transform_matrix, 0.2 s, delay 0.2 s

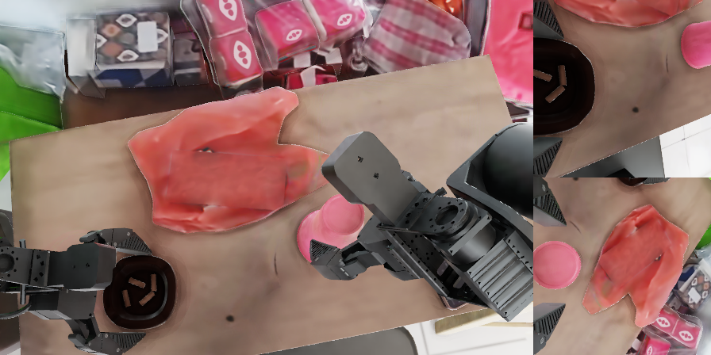R 286 -81 145, 32 27 -91, 65 -76 0, 89. L 247 188 9, -9 -52 -85, -99 17 0, 107. Camera 168 31 782, 28 -4 -96, -16 -99 0
right matrix: 0.693 0.646 0.319 0.286 0.587 -0.763 0.270 -0.081 0.418 0.000 -0.909 0.145; gripper: 0.089
left matrix: -0.143 -0.985 -0.093 0.247 -0.839 0.170 -0.517 0.188 0.525 0.004 -0.851 0.009; gripper: 0.107

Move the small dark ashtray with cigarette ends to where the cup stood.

right matrix: 0.692 0.645 0.324 0.270 0.585 -0.764 0.272 -0.095 0.423 0.002 -0.906 0.207
left matrix: -0.143 -0.986 -0.088 0.253 -0.839 0.168 -0.517 0.216 0.524 -0.001 -0.851 0.065; gripper: 0.108
